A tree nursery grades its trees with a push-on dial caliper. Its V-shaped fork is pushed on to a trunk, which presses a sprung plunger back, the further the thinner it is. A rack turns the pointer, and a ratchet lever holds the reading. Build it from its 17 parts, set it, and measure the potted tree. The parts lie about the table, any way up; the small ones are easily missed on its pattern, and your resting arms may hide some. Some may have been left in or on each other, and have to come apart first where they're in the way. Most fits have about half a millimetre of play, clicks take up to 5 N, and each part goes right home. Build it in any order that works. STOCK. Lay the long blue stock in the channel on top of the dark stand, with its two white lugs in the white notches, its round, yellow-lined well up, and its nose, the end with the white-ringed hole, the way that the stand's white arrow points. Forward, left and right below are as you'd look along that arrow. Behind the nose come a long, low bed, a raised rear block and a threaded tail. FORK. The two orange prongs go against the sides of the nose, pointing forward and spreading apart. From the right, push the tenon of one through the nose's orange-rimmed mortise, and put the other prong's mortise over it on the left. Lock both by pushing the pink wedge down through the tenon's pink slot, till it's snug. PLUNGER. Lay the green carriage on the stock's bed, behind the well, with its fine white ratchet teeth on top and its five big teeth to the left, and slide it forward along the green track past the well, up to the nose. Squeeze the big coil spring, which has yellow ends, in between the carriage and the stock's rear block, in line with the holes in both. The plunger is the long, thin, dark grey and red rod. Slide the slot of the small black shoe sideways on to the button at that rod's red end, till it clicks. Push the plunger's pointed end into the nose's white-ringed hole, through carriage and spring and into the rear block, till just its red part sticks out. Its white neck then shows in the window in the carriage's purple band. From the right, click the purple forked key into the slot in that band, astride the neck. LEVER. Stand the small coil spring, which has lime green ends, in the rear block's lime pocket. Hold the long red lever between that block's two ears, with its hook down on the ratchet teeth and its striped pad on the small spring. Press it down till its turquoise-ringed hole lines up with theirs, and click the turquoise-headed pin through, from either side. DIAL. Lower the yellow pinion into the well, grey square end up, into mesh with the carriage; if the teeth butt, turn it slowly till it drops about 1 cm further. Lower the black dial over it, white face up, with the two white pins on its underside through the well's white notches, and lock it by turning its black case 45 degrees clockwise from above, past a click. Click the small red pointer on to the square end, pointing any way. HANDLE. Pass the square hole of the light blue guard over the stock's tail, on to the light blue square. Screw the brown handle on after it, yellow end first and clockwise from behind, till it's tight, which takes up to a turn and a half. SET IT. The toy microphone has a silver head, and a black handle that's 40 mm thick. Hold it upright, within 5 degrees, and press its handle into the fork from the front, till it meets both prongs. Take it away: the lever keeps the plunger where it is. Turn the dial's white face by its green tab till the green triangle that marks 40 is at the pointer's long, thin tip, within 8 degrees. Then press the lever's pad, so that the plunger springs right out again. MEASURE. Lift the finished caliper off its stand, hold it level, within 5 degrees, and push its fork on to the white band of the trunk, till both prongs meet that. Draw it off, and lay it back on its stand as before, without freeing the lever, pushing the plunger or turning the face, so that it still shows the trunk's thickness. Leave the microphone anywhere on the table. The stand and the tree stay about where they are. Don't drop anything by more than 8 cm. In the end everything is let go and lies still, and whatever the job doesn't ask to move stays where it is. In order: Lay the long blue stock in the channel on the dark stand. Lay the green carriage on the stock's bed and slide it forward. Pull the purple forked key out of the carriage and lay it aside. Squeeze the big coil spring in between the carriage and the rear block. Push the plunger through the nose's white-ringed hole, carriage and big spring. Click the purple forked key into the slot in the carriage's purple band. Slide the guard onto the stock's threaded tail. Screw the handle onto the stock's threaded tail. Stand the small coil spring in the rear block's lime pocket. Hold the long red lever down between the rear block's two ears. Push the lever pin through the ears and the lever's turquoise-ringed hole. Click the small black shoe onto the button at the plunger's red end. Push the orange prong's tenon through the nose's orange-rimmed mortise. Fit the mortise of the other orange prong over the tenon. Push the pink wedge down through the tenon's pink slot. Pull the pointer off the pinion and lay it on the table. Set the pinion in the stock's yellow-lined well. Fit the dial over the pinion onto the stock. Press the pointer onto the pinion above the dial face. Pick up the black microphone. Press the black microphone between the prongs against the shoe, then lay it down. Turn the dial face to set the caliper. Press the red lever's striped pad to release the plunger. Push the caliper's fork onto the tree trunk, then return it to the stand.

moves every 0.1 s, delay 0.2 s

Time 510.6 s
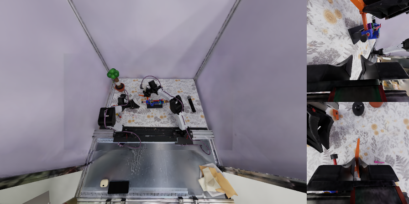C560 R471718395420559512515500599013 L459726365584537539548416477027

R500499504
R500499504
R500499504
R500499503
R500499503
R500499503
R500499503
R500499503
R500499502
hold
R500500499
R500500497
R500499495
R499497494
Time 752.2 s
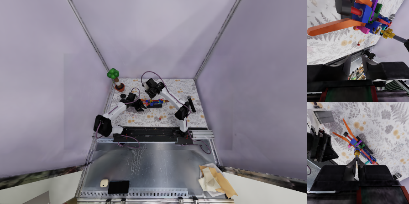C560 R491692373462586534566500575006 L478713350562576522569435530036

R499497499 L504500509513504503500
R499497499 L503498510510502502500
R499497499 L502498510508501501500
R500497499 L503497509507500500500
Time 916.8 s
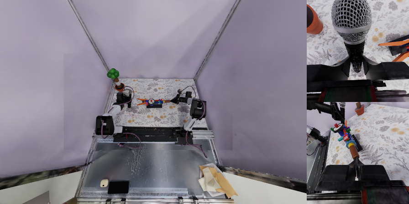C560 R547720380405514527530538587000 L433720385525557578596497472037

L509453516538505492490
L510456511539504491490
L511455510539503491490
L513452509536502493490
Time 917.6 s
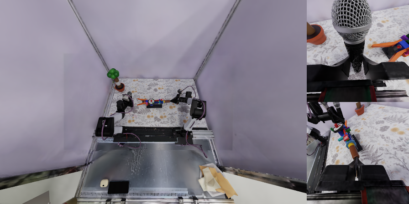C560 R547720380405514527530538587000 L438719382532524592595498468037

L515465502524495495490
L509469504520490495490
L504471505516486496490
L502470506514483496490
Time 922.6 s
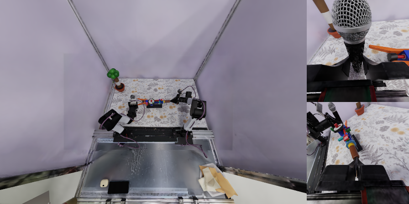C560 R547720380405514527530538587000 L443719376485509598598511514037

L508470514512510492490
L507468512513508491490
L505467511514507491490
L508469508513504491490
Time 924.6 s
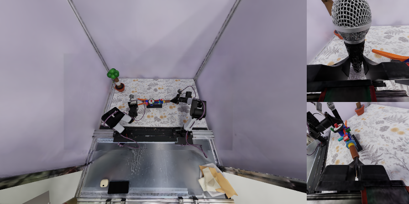C560 R547720380405514527530538587000 L441717377474503596596510526037

L571481511507529490490
L571481511507529490490
L571481511507529489490
L571481511507529489490
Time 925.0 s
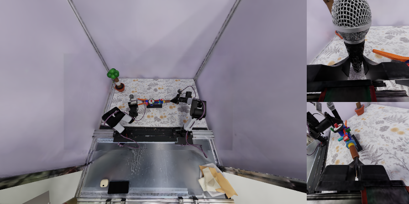C560 R547720380405514527530538587000 L441717377472503596596511528037

L571481511507529489490
L571481511507529489490
L572481511507529489490
L571481511507529489490
L571481511507530489490
L572481511507530489490
L572481511507530489490
L572481511507530489490
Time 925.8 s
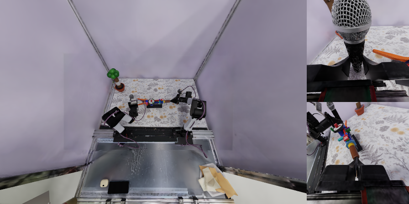C560 R547720380405514527531538587000 L441717377472503596595511528037

L500500500500500500490
hold
L503500500
L504499501
L504498501
L504497501
L503496501502501498490
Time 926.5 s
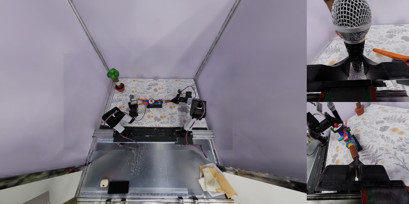C560 R547720380405514527531538587000 L441718377472504596595512528037

L501496501502500498490
L499496501
L499496501
L499497500
L500497500
L499496501
L499496501
L499496501
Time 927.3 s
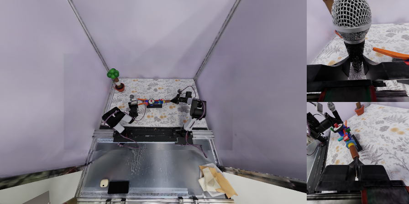C560 R547720380405514527531538587000 L441718377472505596595513527037

L499496501
L499496501
L499497501
L499498500
L499498500
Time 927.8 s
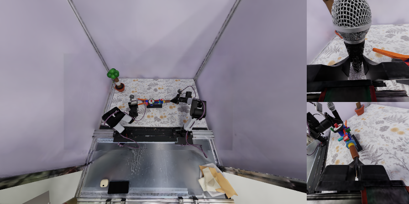C560 R547720380405514527531538587000 L441718377472504596596512527037

L499498500
hold
hold
L497499503
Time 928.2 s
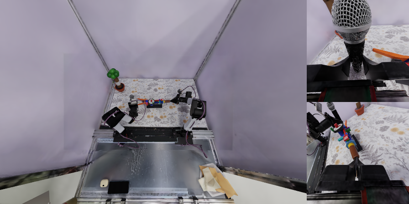C560 R547720380405514527531538587000 L441717377472504596596511527037

L495499505500500500490
L494499507
L493500509
L497498508500504500490
L500495508501506499490
L504491506502509498490
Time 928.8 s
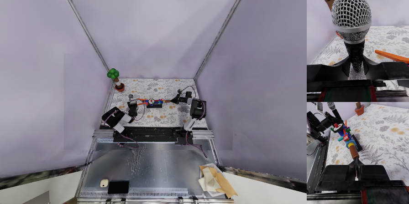C560 R547720380405514527531538587000 L438717378471503596595510528037

L506488505502510497490
L507488503502510497490
L508491503501511498490
L506493502500510499490
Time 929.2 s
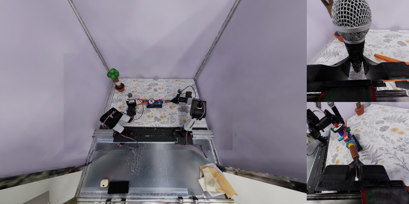C560 R547720380405514527531538587000 L438713380477500597597505523037

L502493502500508499490
L502497501500506500490
L503502500498505501490
L504509500497504502490
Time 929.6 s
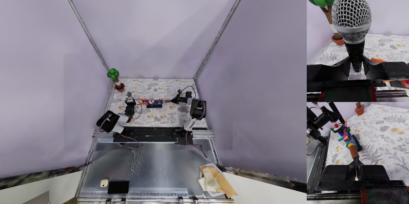C560 R547720380405514527531538587000 L439707381484496599599499516037

L503509500497502502490
L501507500497501502490
L501507500497501502490
L501507500497501502490
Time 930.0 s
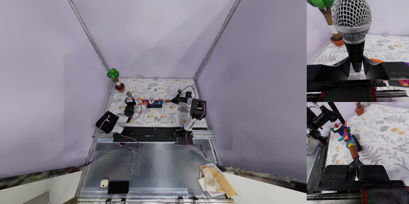C560 R547720380405514527531538587000 L439707381486496599599498514037

L500506500498501502490
L500504500
L499504500
hold
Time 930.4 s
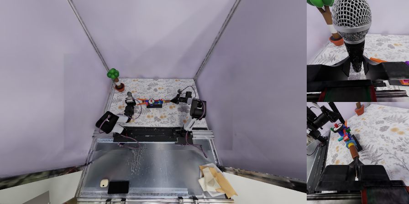C560 R547720380405514527531538587000 L440708381487497599599499513037

hold
hold
hold
hold
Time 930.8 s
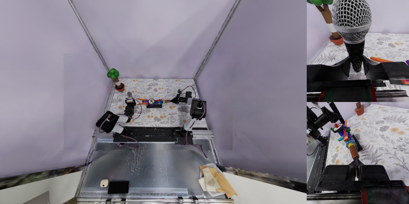C560 R547720380405514527531538587000 L440709381488498599599500512037

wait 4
L500498500
L505498499
L509498499500502500490
L513499499
L518499499500504500490
L521499499500504500490
L520498500501504499490
L520495501501503499490
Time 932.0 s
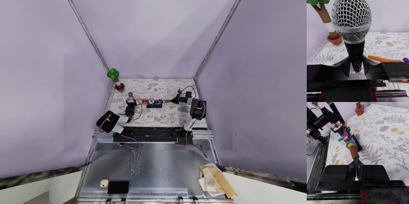C560 R547720380405514527531538587000 L443710381491499600600501509037

L520493502502503498490
L520491503503502498490
L519490503503502498490
L518489504503501497490
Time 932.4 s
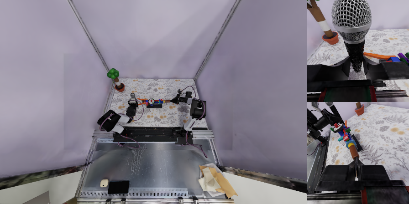C560 R547720380405514527531538587000 L448712380496501600600502504037

L517488504504500497490
L516488504504499497490
L516490503503499497490
L515489503503498497490
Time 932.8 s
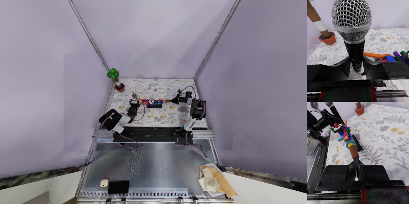C560 R547720380405514527531538587000 L452713379498501600600502502037

L515489503503498497490
L512490504503498497490
L511491503503499497490
L511491503503499497490
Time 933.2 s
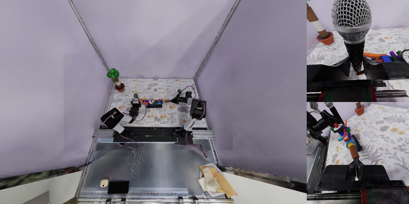C560 R547720380405514527531538587000 L455713379498501600600502502037

L514490503503500497490
L515490503502500498490
L511490503502499498490
L508490503502499498490
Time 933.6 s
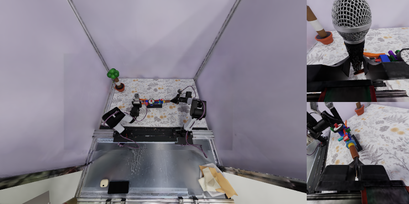C560 R547720380405514527531538587000 L457714379498501600600502501037

L506492503
L506493503
L506493503
L506493503
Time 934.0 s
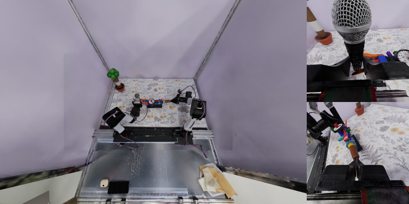C560 R547720380405514527531538587000 L458713379498500600600502502037

L506494502
L503497501
hold
hold
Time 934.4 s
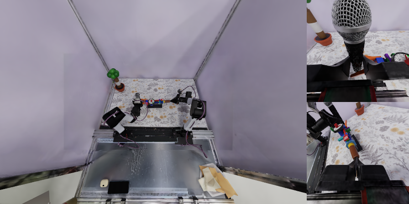C560 R547720380405514527531538587000 L460711380498498600600500502037

hold
hold
hold
hold
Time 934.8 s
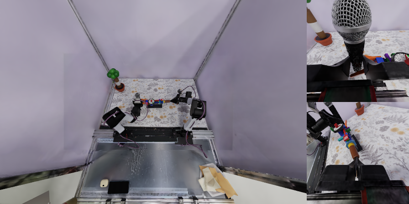C560 R547720380405514527531538587000 L460711380498499600600501502037

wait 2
L502499500
L504499501501499499490
L507499501
L510500500
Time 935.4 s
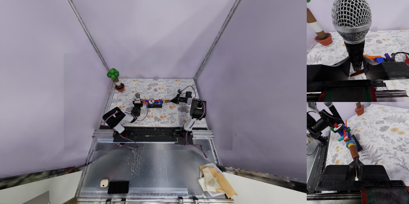C560 R547720380405514527531538587000 L460712380498499600600501502037

L513500500501500499490
L514498500501501498490
L514497500501502498490
L513496500502502497490
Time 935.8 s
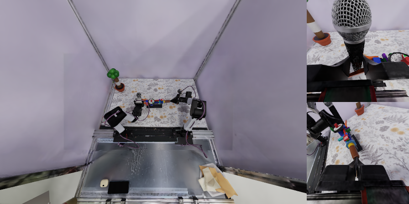C560 R547720380405514527531538587000 L463712380498499600600501502037

L516497500502504497490
L519496500502505496490
L520495499502506495490
L523494499502508495490
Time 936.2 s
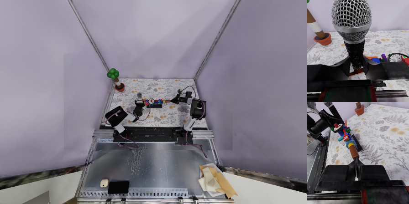C560 R547720380405514527531538587000 L464712380495499600600502505037

L526494499503509495490
L529494499503510494490
L528493499503510494490
L528493499503511494490
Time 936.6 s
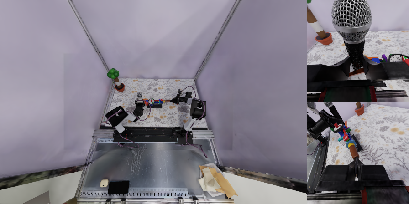C560 R547720380405514527530538587000 L464712380493499600600502507037

L529493499503512494490
L528493499503512494490
L528493499503512494490
L528493499503512494490
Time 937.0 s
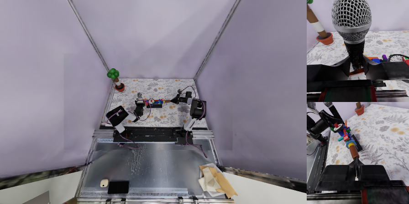C560 R547720380405514527530538587000 L464712380491499600600502509037

L528493499502512494490
L528493499502513494490
L528493500502513494490
L528493499502513494490
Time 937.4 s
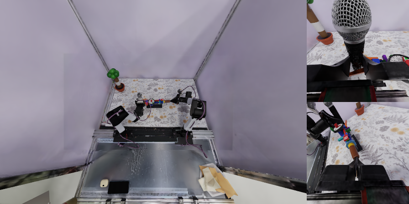C560 R547720380405514527530538587000 L464712380491499600600502509037

L528493499502513494490
L528493499502513494490
L528493499503513494490
L528493499503513494490
L528493499502513494490
L528493499503513494490
L528493499503513494490
L528493499502513494490
L528493499502513494490
L500500500500500500490
hold
hold
hold
hold
hold
hold
L500500500
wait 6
L507498500501505498490
L514496500502510496490
L517494500503513494490
L521492499503516493490
L526491498504517492490
L531489497504518491490
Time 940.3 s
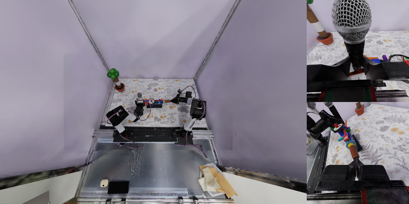C560 R547720380405514527530538587000 L464712381492499600600502508037

L537488496505518489490
L542486496505520488490
L545485496506521487490
L550483496506522486490
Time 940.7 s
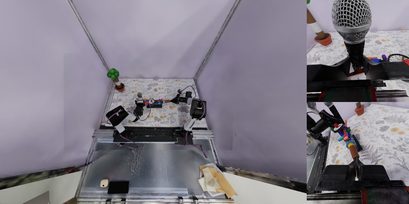C560 R547720380405514527530538587000 L464712381494498600600502506037

L549483496506521487490
L548483496506521487490
L548483496506520487490
L547483496505520487490
